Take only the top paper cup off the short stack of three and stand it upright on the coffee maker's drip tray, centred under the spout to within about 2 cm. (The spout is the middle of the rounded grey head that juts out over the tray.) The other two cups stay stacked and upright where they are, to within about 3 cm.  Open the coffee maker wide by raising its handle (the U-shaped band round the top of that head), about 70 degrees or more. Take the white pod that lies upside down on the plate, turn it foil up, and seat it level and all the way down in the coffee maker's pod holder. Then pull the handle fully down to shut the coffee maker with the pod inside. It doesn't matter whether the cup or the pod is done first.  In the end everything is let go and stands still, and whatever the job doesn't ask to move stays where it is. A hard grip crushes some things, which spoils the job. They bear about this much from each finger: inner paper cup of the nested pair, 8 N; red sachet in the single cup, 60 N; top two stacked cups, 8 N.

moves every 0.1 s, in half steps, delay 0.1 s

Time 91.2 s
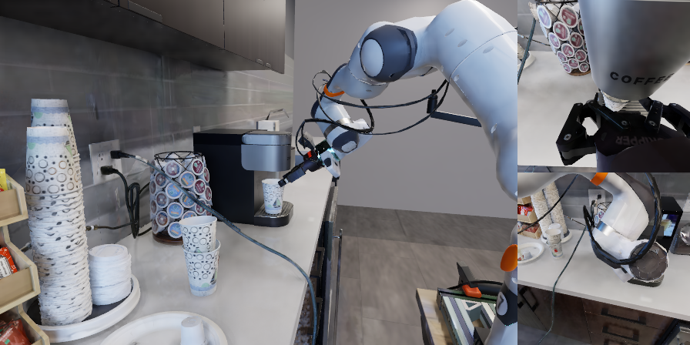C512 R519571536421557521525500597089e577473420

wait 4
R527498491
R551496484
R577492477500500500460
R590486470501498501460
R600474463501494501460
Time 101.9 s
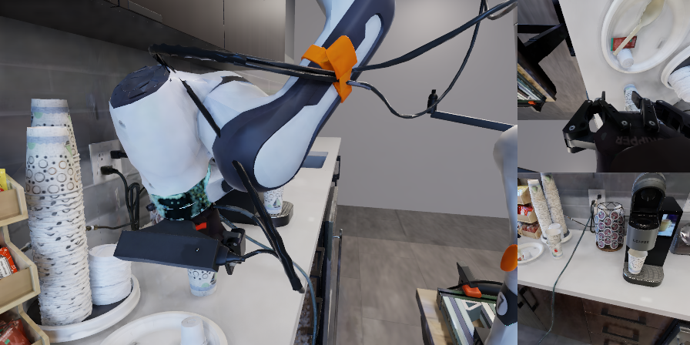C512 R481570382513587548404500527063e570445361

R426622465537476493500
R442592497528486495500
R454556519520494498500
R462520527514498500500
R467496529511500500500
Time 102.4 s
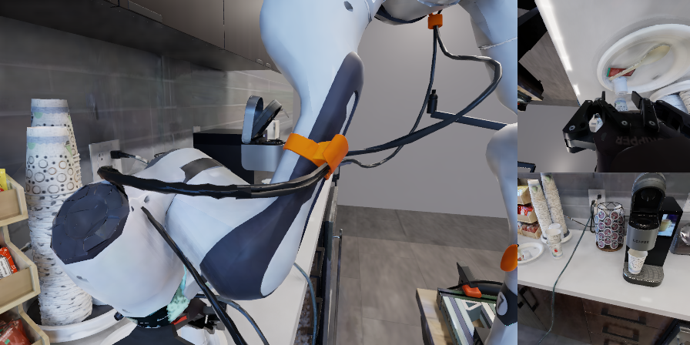C512 R473590369509577563401501512062e552458355

R471490528510500502500
R475492523510498502500
R481498518508498500500
R488504511507498499500
R496506504
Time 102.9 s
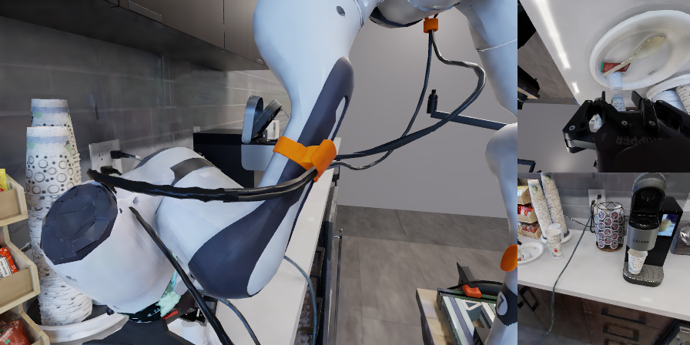C512 R470588372508575566401500512062e551459355

R497506500
hold
hold
hold
R503496500
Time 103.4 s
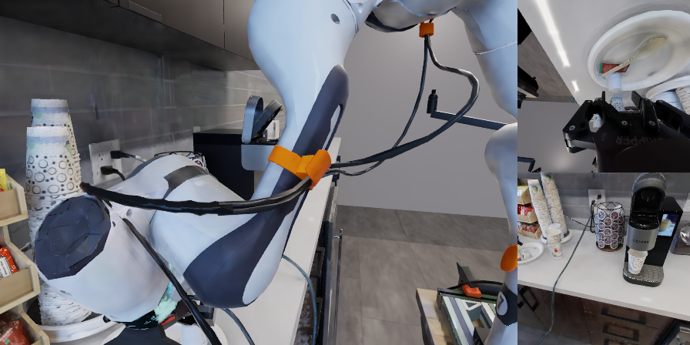C512 R469590373508574567401500512062e549461355

R503498500
R503498500
R503498500
R503498500
R503498500
R503498500
R505516514492500494500
R508534529485500487500
R509548538483500485500
R509558538483500488500
R508562531486500491500
R506560521489500494500
R503546509490498495500
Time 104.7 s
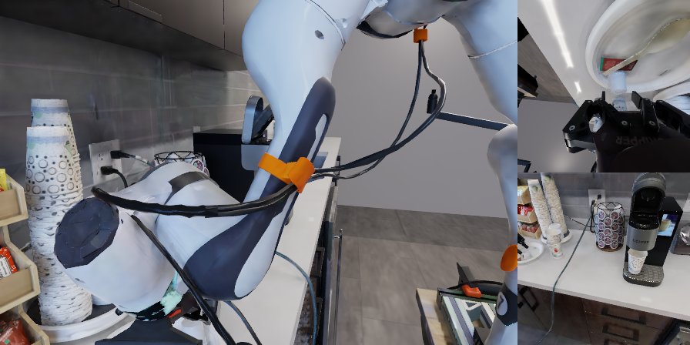C512 R471595380513575564401505513062e547462358

R500532500492496497500
R496520496493496498500
R494514494493496498500
R493512496493496498500
R493512496493496498500
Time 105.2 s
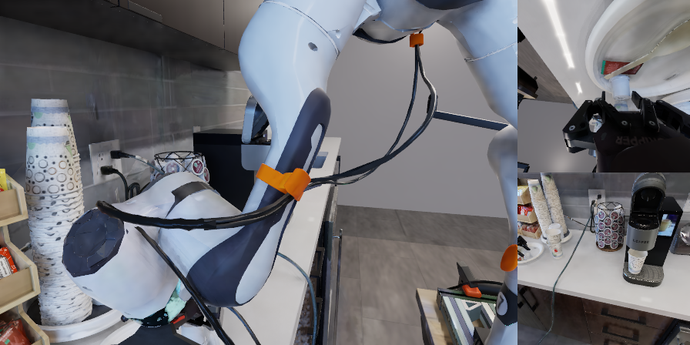C512 R472598381514576563401507513062e546464358

R497512497496498498500
R499510499
R500508500
R499504499
hold
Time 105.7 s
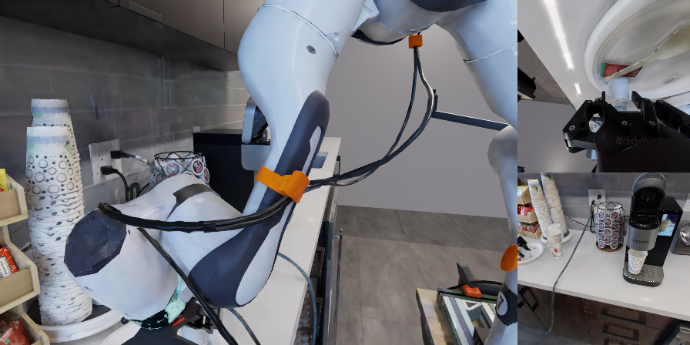C512 R471600381513577562401507512062e545464359

hold
hold
hold
R501500499499500499460
R501500499499500499460
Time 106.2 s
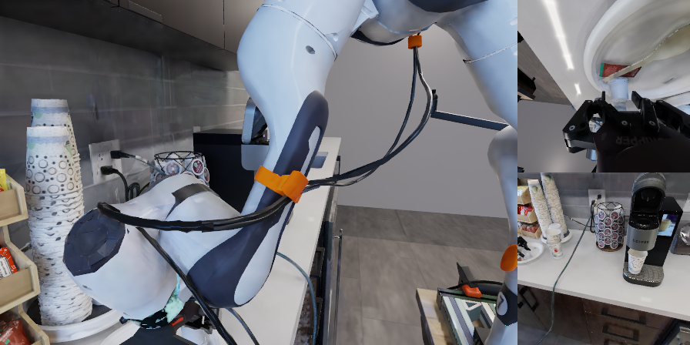C512 R471600381513577562401507512061e545464359

R503500500500500500461
R501500501500500500471
R501500501500500500481
R501500501500500500487
R501500501500500500487
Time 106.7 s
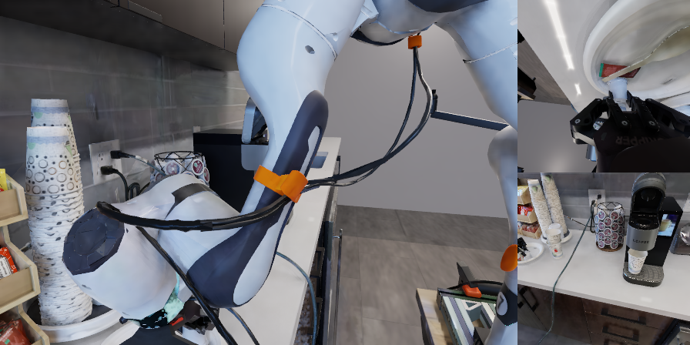C512 R471600381513578562401508512033e546464359

R501500501500500500487
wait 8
R506470500489502503490
R510440502479504504490
R524424508456508509490
R541412511440510513490
R563426517430512516490
R581444522427512519490
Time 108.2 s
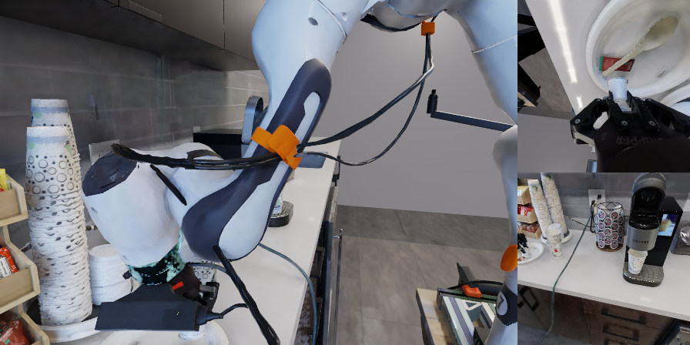C512 R471594382513590541401508515033e553458365

R590472519426512521490
R590494514426512521490
R585504508426510521490
R578506506427510522490
R572494506427510525490
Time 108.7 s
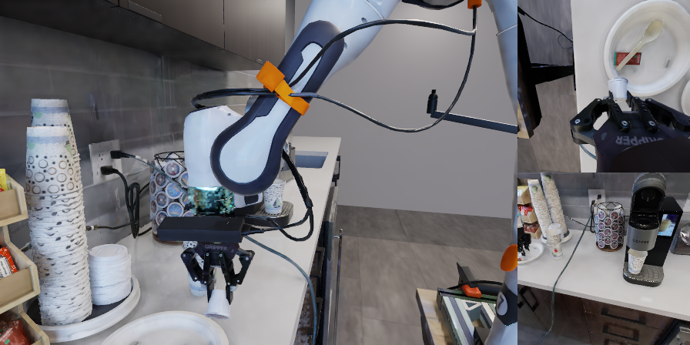C512 R484591388503599489403505522033e568448375

R569482509427510525490
R571484508426508526490
R571490508424508525490
R555526500427506525490
R541562494429506524490
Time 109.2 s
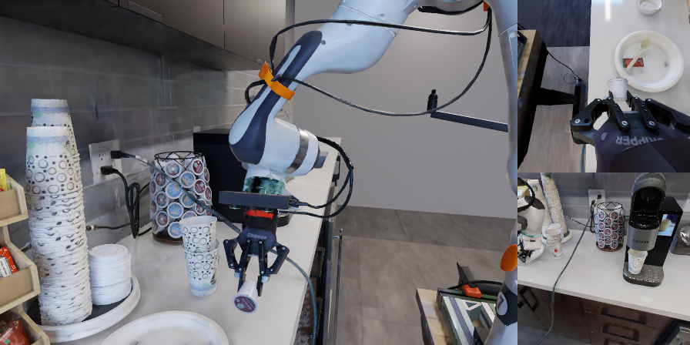C512 R497591394484583446404501529033e575449387

R516566488447502517490
R496558484466500510490
R482540484480500505490
R478522482489498503490
R482504487494498500490
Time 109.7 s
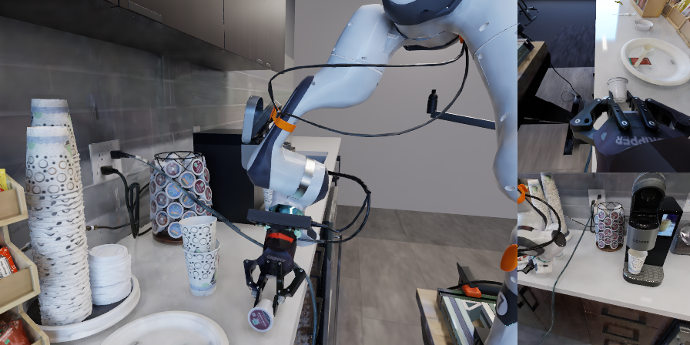C512 R503602394476565428405499531033e573459403

R486496488
R489494488
R490494487
R493494487
R495496489
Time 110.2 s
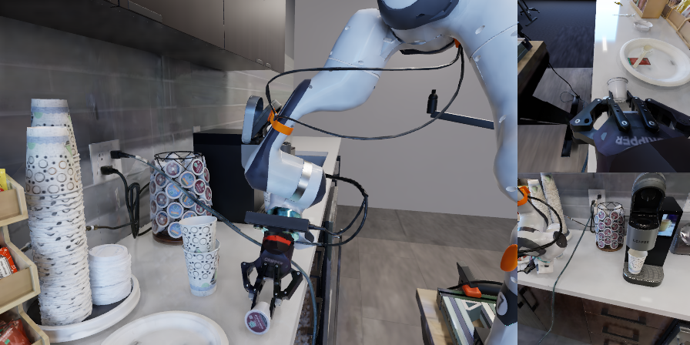C512 R501603394476565428405498530033e572460404

R497496491
R497496494
R499496499
hold
hold
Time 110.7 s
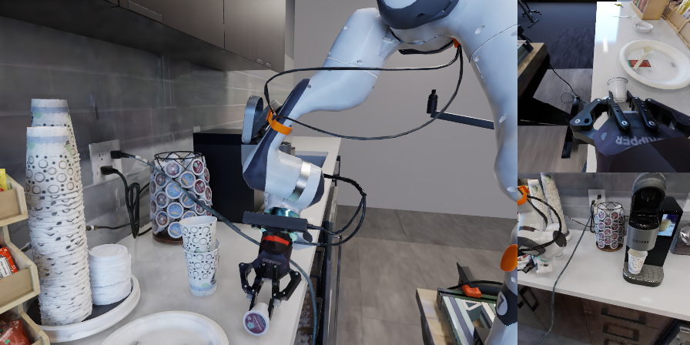C512 R501602392476564427405499530033e572460404

hold
hold
hold
R503500500500500500535
R501500501500500500535
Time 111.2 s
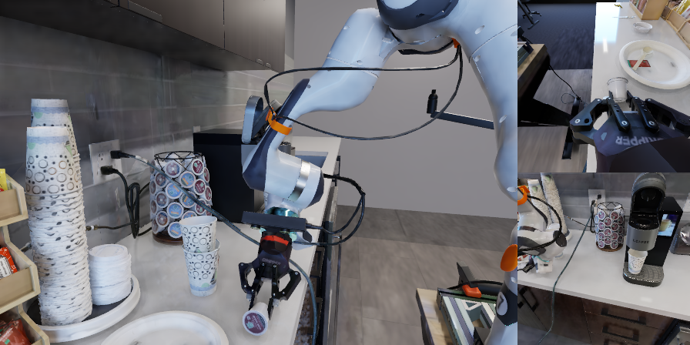C512 R501602392476564427405500531034e572460404

R501500501500500500534
R501500501500500500524
R501500501500500500515
R501500501500500500506
hold
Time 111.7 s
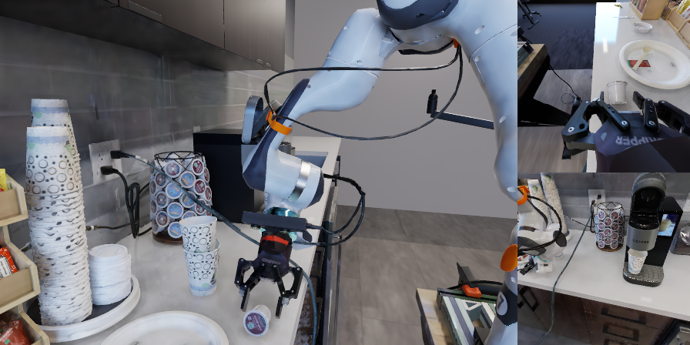C512 R501602392476564427405500531068e572460404

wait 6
R501486499509500497500
R500472497517500495500
R502468496540500487500
R503468492561498480500
R509468483578498475500
R515464478586496474500
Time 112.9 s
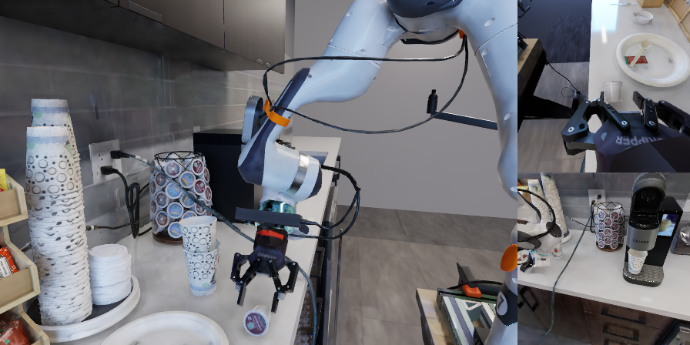C512 R498601394479575437405501532068e572456397

R519464476588498474500
R522466479587498475500
R522472485580500480500
R517478489561500489500
R512482489555500492500
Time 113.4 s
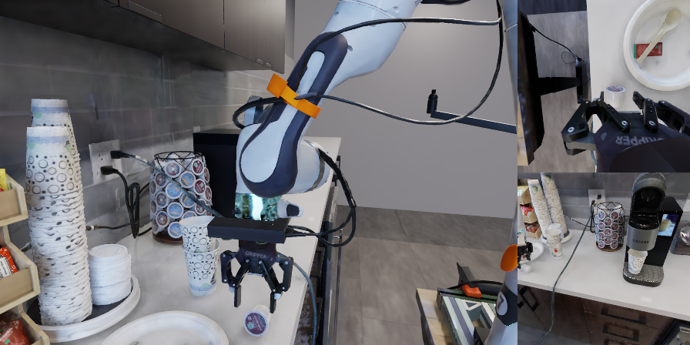C512 R499597389498598482405504530068e573446376

R507486493543500496500
R499488484553500492500
R494490470561498489500
R491490459571498482500
R482488451578498481500
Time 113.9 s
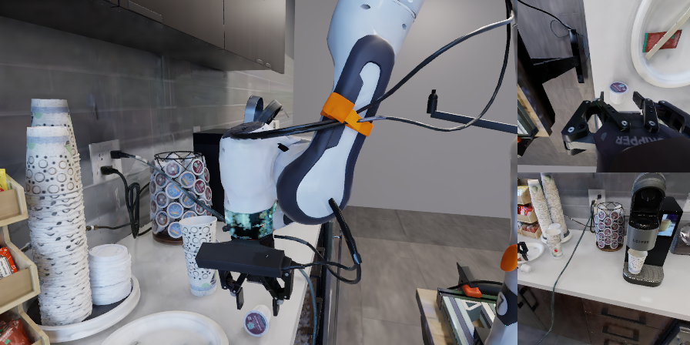C512 R501596388508598516405503531068e572445369

R474492461555498489500
R472500474530496497500
R479506492511496500500
R487506507
R490504504
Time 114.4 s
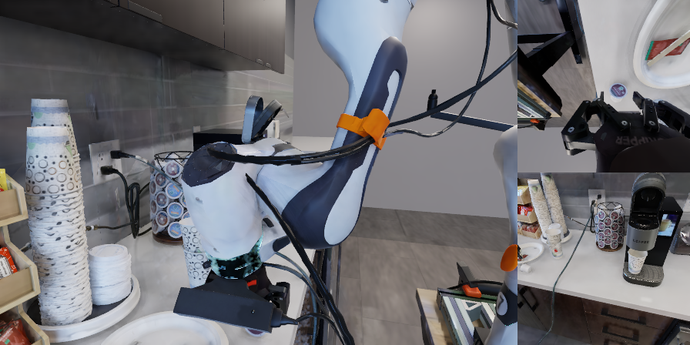C512 R499595382515589542405500532068e567447363

R492504494
R493504487
R495502489
R496502490
R497502494
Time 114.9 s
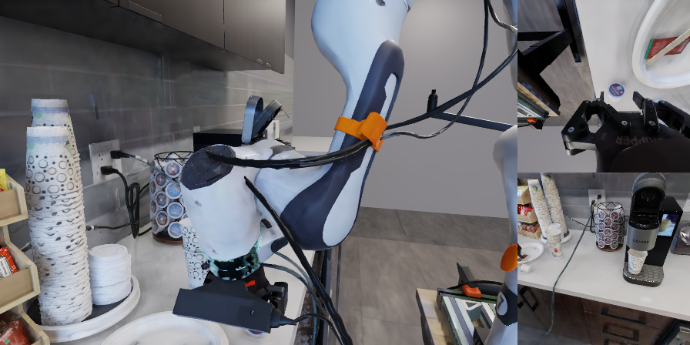C512 R498595383514589544405500531068e566447363

hold
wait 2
R500516503497502500500
R501530510497504500500
R504538516
R504542521
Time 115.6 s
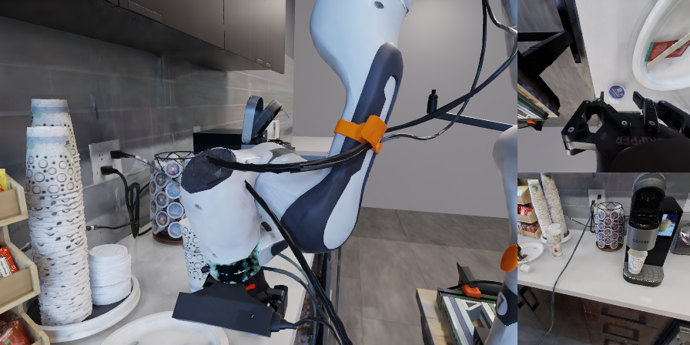C512 R498597382514589543405500531068e565448363

R504540521
R502536520
R500524514
R498514510
R498504507
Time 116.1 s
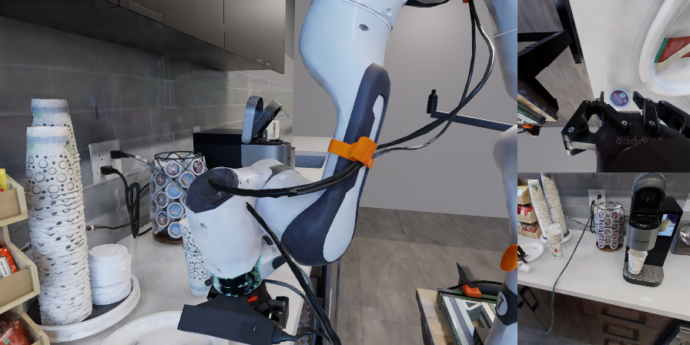C512 R499603385515589543405501532068e561451364

R497500506
R500498506
R501498504
hold
hold
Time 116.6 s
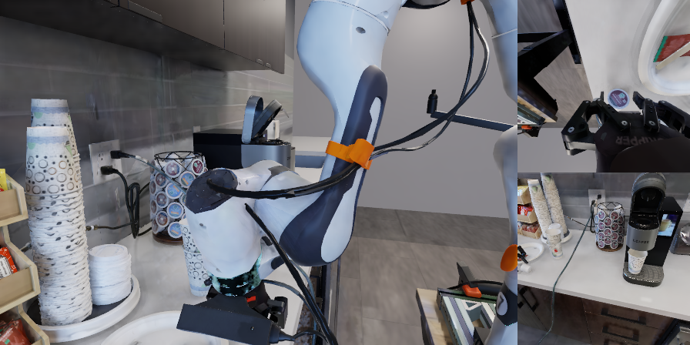C512 R499604386515589542405500532068e560451365

hold
hold
R501500499500500500462
R501500499500500500462
R501500499500500500465
R501500499500500500475
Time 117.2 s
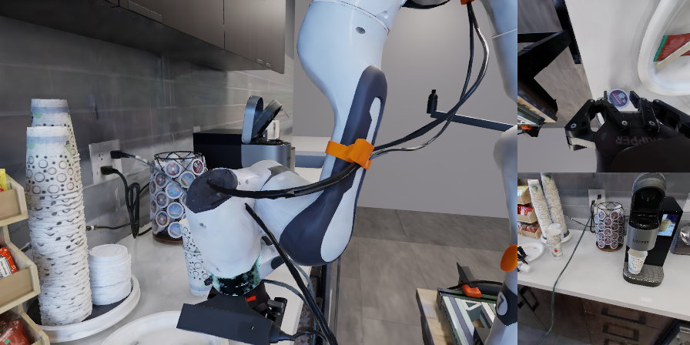C512 R499604386515589542405500532052e561451365

R501500499500500500480
R501500499500500500480
R501500499500500500480
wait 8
R507448513496506501490
R511396526491510503490
R524358560480522508490
R537334592471532511490
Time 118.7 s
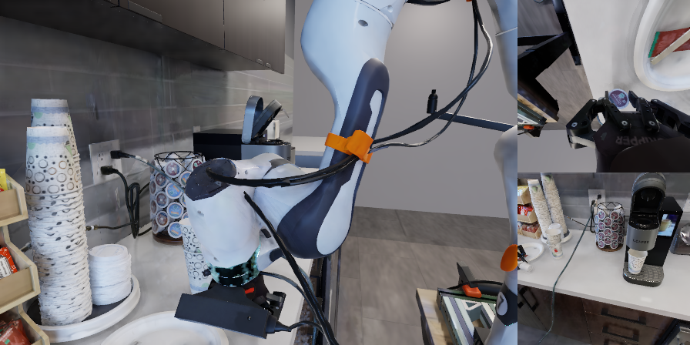C512 R498599387514591539407499536050e565449365

R555344622466538516490
R566362639461542520490
R570390646458544523490
R565410648457546527490
R554422647457548533490
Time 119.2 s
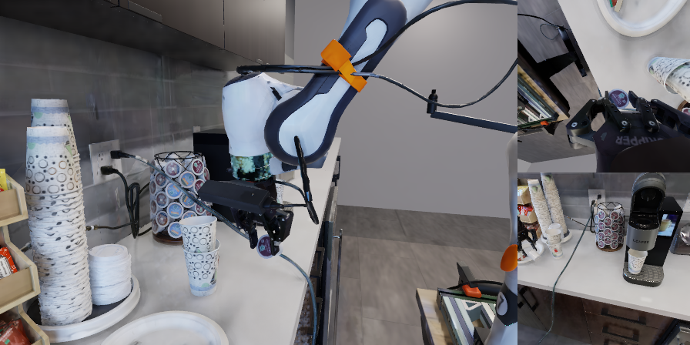C512 R504575410511598519418498557050e586440367

R545428647458550537490
R528426649461550540490
R516420650463550543490
R506412649465550547490
R497408648468550550490
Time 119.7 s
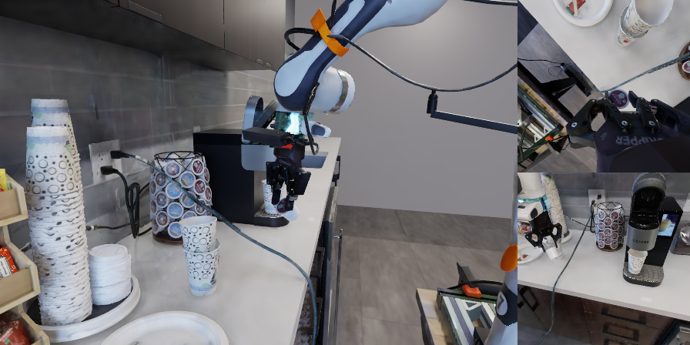C512 R515560443485599494447497585050e596438371

R497404651472548552490
R499402653475548552490
R509400654482548553490
R517398655486546555490
R531398652489544555490
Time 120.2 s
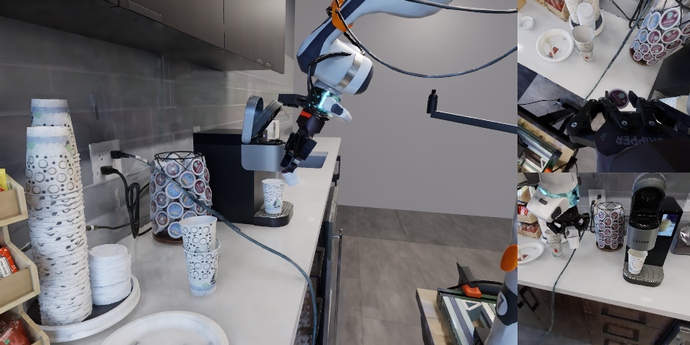C512 R519543472450586493482498598050e597439376

R541398651493544554490
R550402654497542552490
R554404656501540551490
R551408661504534545490
R549414665507528540490
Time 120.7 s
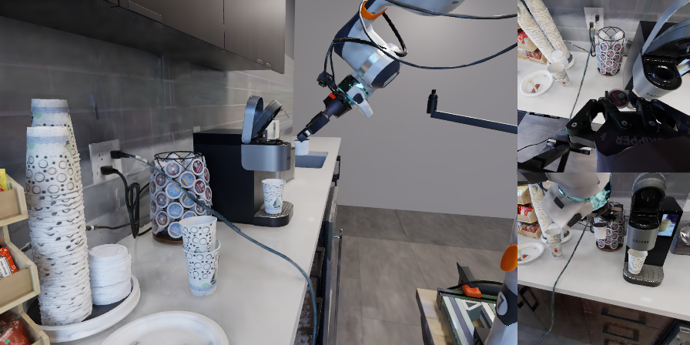C512 R532525499426566512516500599050e598441382

R523428676506516527490
R502444685505506517490
R460474656504498510490
R429500623501496507490
R406520584498494507490
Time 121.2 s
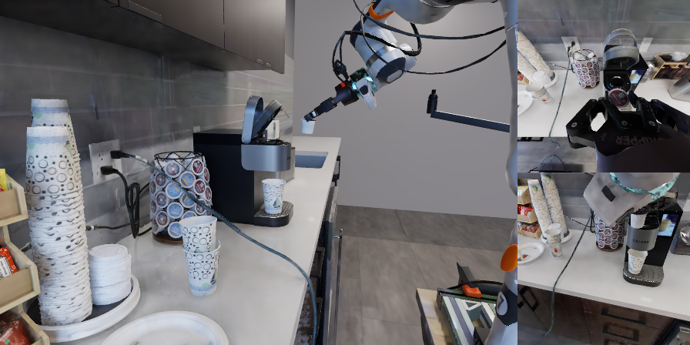C512 R539513526419554524528498596050e592446394

R398522558498494510490
R407514544497496508490
R418504539498498507490
R431496535499500501490
R437492532499500499490
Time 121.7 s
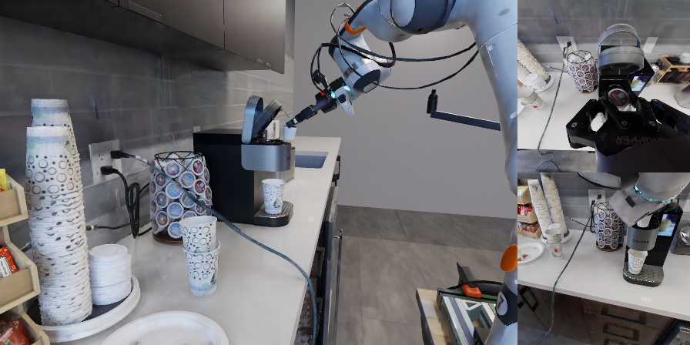C512 R525519534419554522525500597050e584454404

R438494531497500497490
R441498528497500494490
R454500524
R467500520
R480498516
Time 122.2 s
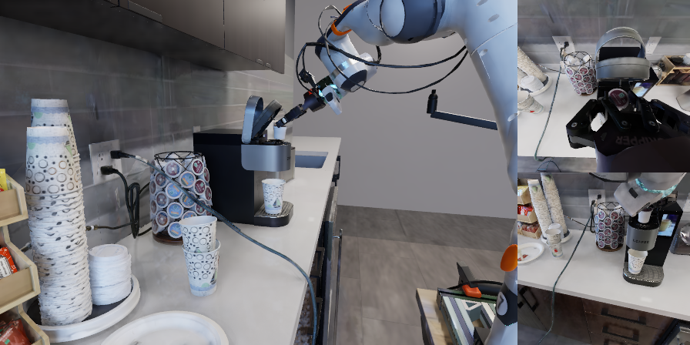C512 R517519536420556521526500597050e581457406

R485496514
R487494512
R490496510
R493498507
R496500504
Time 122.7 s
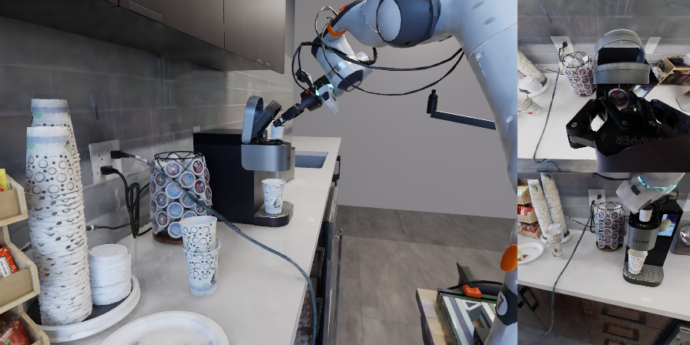C512 R515519538421557522526500597050e580458407

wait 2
R502498496
R500498494
R500498494
R500498494
R500498494
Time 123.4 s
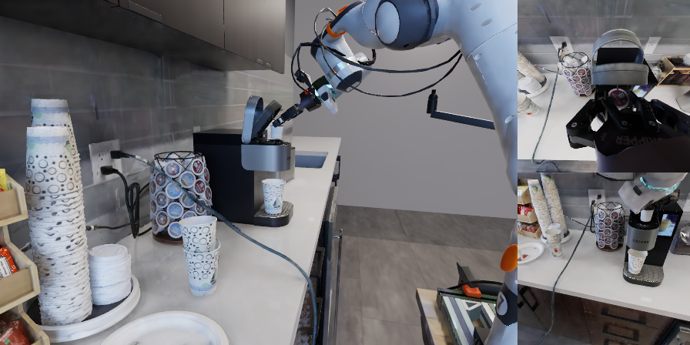C512 R514519539421557521526500597050e580459408

R502498496
R502498496
hold
R497504497500500497490
R496508498500500494490
R493514498499500493490
R489516500499500490490
